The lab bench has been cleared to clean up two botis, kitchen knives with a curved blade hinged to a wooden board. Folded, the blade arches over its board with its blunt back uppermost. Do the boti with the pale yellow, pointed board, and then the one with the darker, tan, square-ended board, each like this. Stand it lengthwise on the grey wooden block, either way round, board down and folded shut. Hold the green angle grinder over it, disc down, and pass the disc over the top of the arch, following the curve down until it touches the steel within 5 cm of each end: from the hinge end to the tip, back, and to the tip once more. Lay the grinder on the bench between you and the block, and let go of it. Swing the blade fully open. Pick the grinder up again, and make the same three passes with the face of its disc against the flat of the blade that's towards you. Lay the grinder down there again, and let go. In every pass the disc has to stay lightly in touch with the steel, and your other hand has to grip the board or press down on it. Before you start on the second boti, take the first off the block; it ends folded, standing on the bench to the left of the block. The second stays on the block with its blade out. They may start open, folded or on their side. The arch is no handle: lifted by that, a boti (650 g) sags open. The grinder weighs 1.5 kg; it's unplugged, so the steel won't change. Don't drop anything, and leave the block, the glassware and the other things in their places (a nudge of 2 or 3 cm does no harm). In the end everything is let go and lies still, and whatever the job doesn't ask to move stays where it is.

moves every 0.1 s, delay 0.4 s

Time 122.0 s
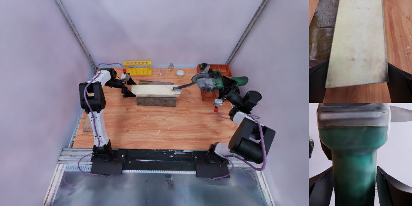C561 R596648370438500578486402489063 L467686382596529498498501400084

R507474499501503501490
R507473499502504501490
R507471498502504501490
R507470498503505500490
R508469498503505500490
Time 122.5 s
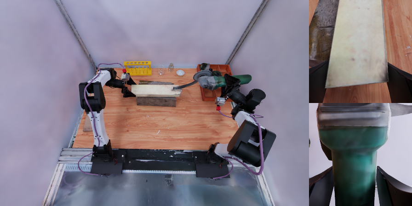C561 R597644370439500579486402489063 L467686382596529498498501400084

R508470499502505500490
R509471499502506501490
R508476500501506501490
R507475499501506501490
R507474499501505500490
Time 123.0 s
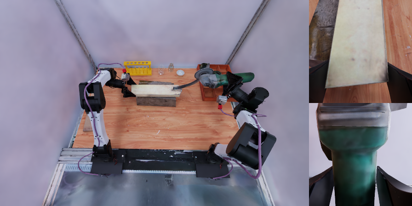C561 R598639370439499580486402488063 L467686382596529498498501400084

R507472499502505500490
R506469498503505499490
R505468498503505499490
R505467497503505499490
R505467497503505498490
